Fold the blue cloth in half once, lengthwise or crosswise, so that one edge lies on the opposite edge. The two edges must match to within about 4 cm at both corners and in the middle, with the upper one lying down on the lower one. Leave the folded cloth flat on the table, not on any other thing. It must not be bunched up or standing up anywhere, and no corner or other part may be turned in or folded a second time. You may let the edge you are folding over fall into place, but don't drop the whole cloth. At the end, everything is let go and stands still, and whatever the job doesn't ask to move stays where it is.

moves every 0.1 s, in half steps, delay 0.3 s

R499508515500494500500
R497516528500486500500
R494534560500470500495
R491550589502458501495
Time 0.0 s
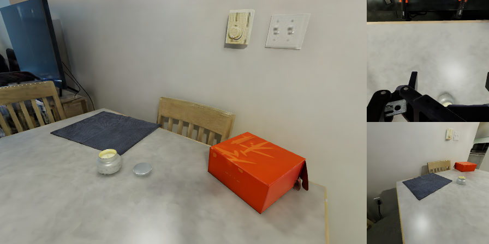C524 R404498306499600497419501559088e343437207

R488572622502444501490
R486586643501434503495
R484594656499428502490
R485596663498424504495
R487590666498424504491
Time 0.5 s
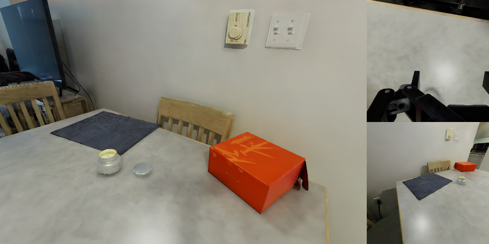C524 R403505319501600498408501540080e349433214

R490588670498422504495
R492588671499420502491
R492590671499420502495
R494590667500418500490
R494590663500416500495
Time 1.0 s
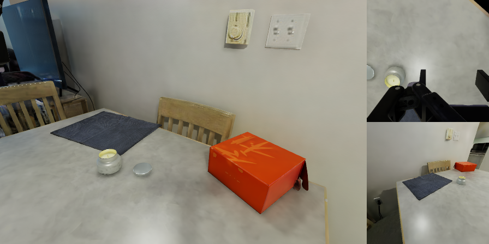C524 R400523346500600498400500493067e362425237

R496590657502418501491
R497590651502422501495
R499598652501436498494
R497606656501450498500
R497616656501456498500
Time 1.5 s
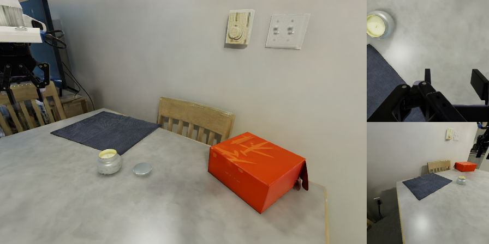C524 R396540373499600499416499445054e371428266

R495624655501460498500
R498632649503460499500
R498636645503458499500
R500626632504462497494
R499612621504464497494
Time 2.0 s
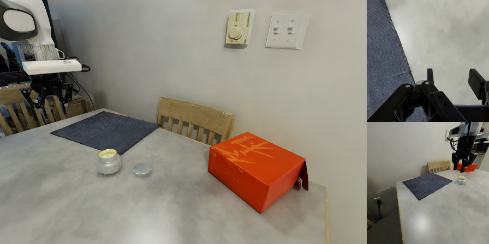C524 R394561397499600498437498422050e377442292

R502584598504472497495
R502558580504478497500
R506528555504486497500
R506508537503492499500
R504496522501494498500
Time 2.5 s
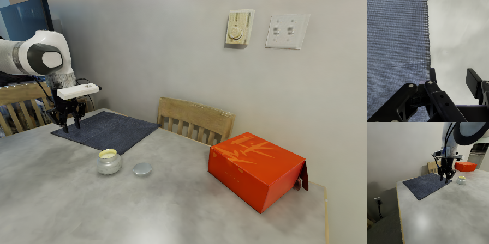C524 R393583415499600498454498411044e381461310

R504492513
R503492508
R503494504
hold
hold
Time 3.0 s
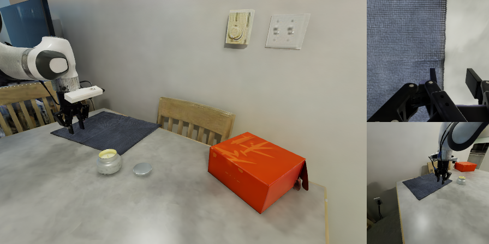C524 R393586421499600500457500409043e381467314

hold
hold
hold
hold
hold
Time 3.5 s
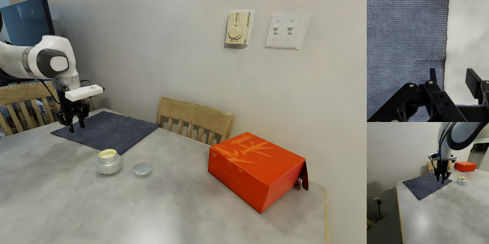C524 R393585421500600500459499409043e381467314

hold
R500514500
R500530500
R499556502
R502574505502498501500
R502576510
R502570514507498499500
R503552515507500499500
R503536515507500499500
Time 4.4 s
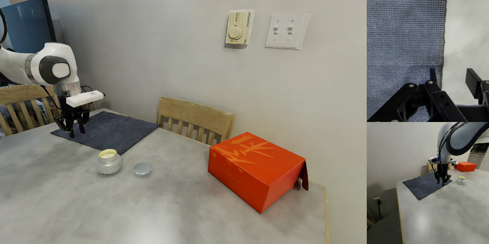C524 R393592419499600497460497409043e382471316

R503524515507500499500
R503518515507500499500
R504514513507500499460
R503514513505500498460
R502514510505500498460
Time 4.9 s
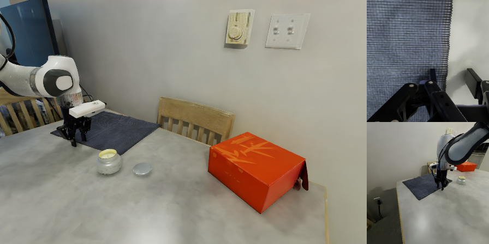C524 R393601420499600497460497408043e382476318

R502516505504500500469
R501516503504500500478
R499516502503500499488
R500516500503500499491
R500516500503500499491
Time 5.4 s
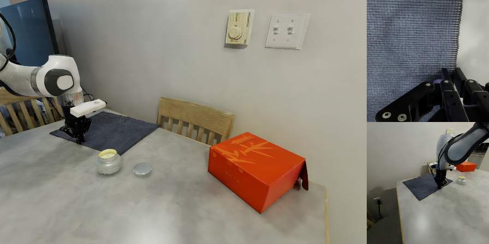C524 R394600421500600498460498408011e382477318

R500514500503500499491
R500514500
R500514500
R501514498
R499512497
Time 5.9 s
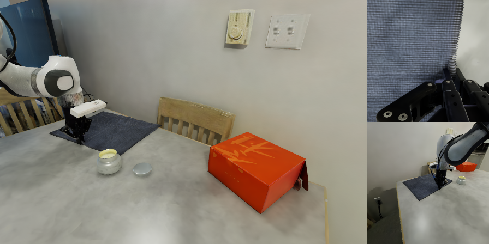C524 R393601421500600499460499408009e382477318

R499512497
R499512497
R499512497
R499512497
R499512497
R499512497
R499512497
R499512497
R499512497
R499512497
R499512497
R499512497
R499512497
R486502497502506501491
R473494495502510501491
R437482491502520501491
R404472482500530500491
R370472465500538500491
R353470450500540500491
R359468428500536500491
R374464412498532499491
R396462391498524499491
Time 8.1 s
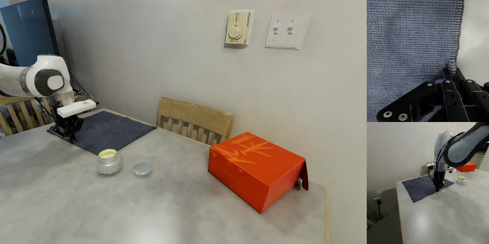C524 R381600422500600500450500414009e377475318

R412458377498518499491
R426450368500512500491
R436442366500508500491
R456422388503506499491
R475406413504506497491
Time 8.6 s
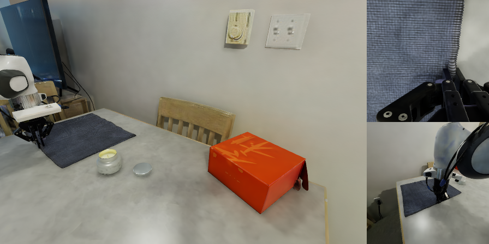C524 R356600410500600500440500420009e367465314

R505380460506508496491
R530364498506508496491
R559360534508508493491
R579362556510508489491
R596380580511506488491
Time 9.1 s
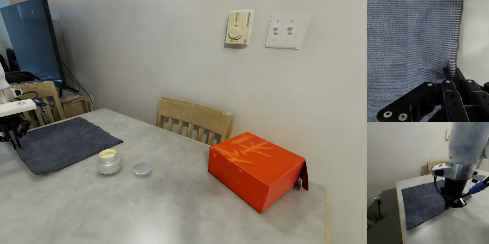C524 R348590398501600502440502420009e364453306

R603400597512504486491
R608428609513502484491
R610452619513502484491
R608488627514502482491
R608516631515502483491
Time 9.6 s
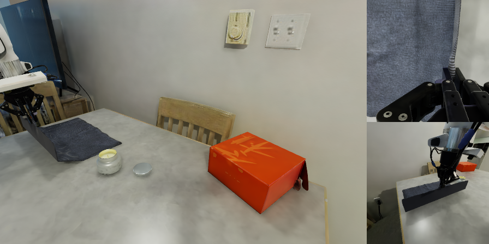C524 R362570412507599512438513422009e366449302

R604546631516500481491
R598566633518500482491
R586582622519500485491
R577588613519500485491
R560590593517500488491
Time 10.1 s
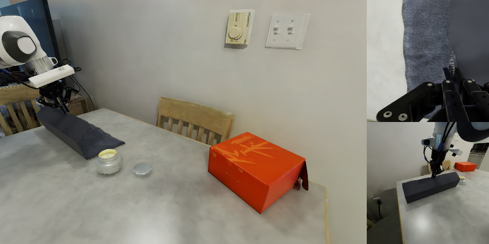C524 R381570433517596521440527425009e369459310

R550588579514502489491
R534572562513502493491
R527552554510504494491
R520532544509504496491
R519522539509506496491
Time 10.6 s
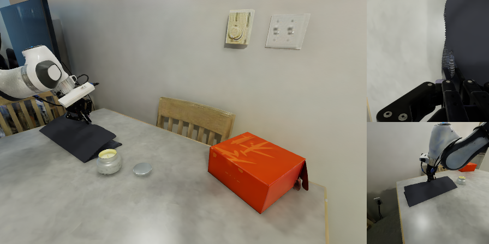C524 R393590447523593529444537426009e371480321

R516506531508506497491
R513500522507506499491
R511500514505506498491
R509502509504506500491
R510502507503506499491
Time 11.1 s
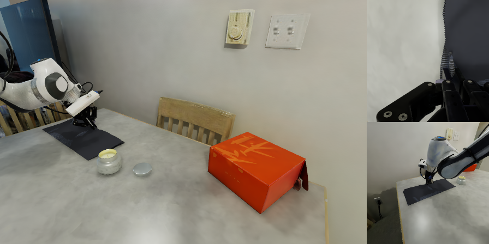C524 R395597452525591532445540427009e372491324

R508500506503506499491
R509502505
R505502503
R504502500
hold
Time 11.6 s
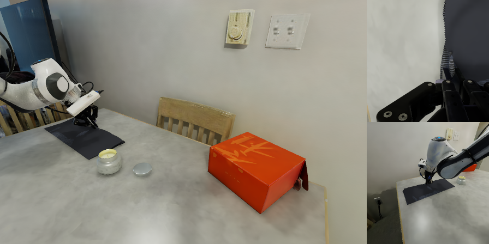C524 R396597453526591533444542428009e372493324

hold
hold
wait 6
R499500497500500500517
R499500497500500500517
R499500497500500500517
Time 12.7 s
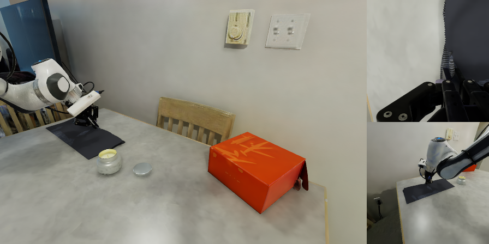C524 R396597454526591533444542429009e372493324

R497494501500500500508
R494494499
R494494499
R494494499
R494494499
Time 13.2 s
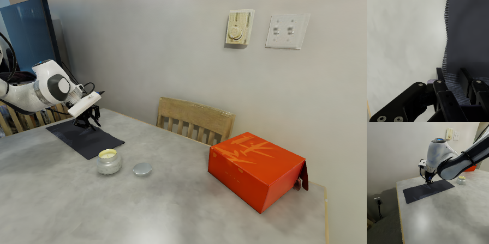C524 R397598453527591533444543429026e372494324

R494494499
R494494499
R496494498
R494482495498500504505
R492470489496500504505
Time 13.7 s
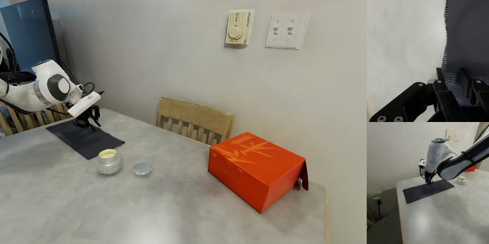C524 R397598454527591533444543429026e372494324

R486442479492500507518
R482416469488500510514
R478388455485500512530
R473370443481498515521
R472372441480498517526
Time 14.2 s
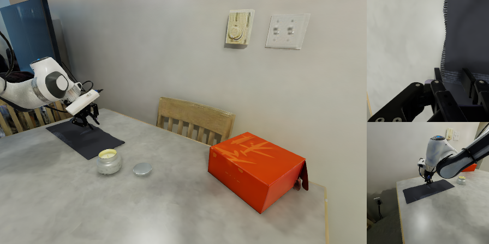C524 R395595454526591532443541429036e372491324

R473382439483496516517
R480412447487496513514
R485440454487496512506
R493470465491496509505
R497490476494496508500
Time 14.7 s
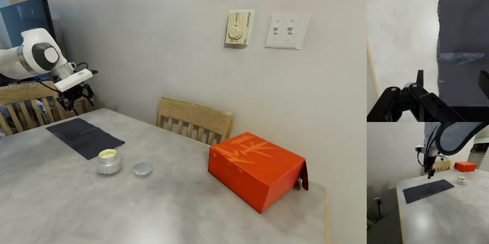C524 R390573448521595524440532427074e372476320

R502498483496496507500
R503500486497496505500
R504496488499496506500
R503494490499494506500
R504492493500496504500
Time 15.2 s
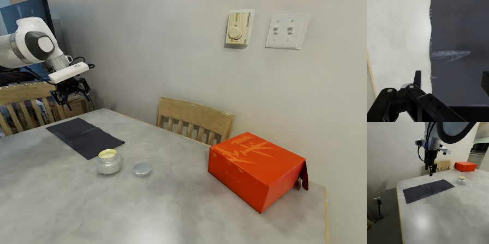C524 R388568445519596520439528426079e372470317

R502492496
R501496498
hold
R496502503
R498502504
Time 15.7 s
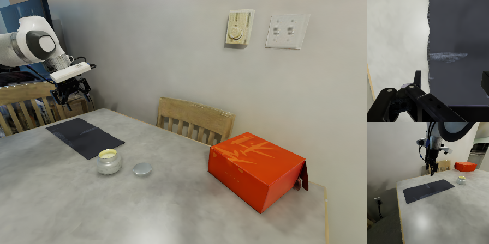C524 R389567443517597520440526425079e373469316

R500502504
R502500505
R502500505
R503500504
R503500504
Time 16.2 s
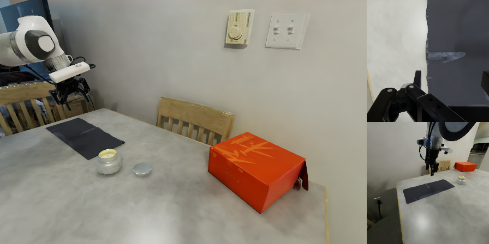C524 R388567443516597520440525424079e373469316

hold
hold
hold
hold
hold
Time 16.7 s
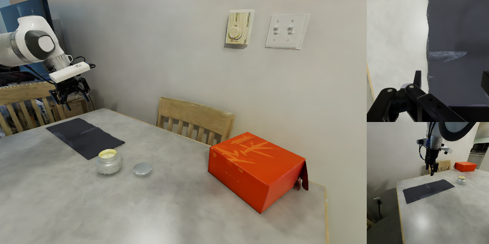C524 R388567443516597520440526424079e373469316

hold
hold
hold
hold
hold
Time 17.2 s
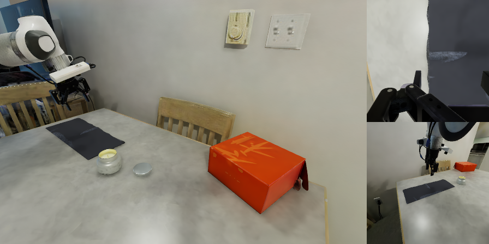C524 R388567443516597520440526424079e373469316

hold
hold
hold
hold
hold
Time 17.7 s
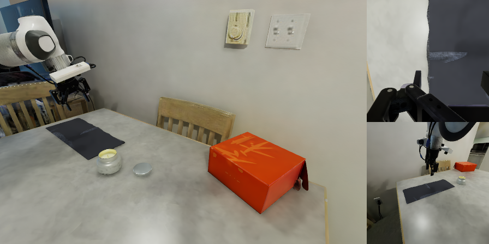C524 R388567443516597520440526424079e373469316

done
